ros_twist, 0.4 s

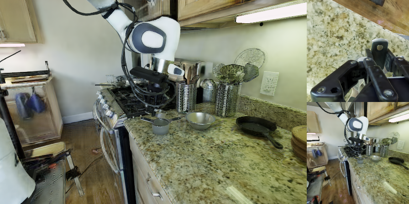R 487 33 126, -21 11 -97, -36 92 18, 25. Camera 219 -484 374, 45 83 -33, 87 -49 -4

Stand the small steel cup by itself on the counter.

twist: {linear: {x: -0.001, y: -0.001, z: 0.001}, angular: {x: 0.00, y: 0.00, z: 0.00}}
gripper: {position: 0.000}
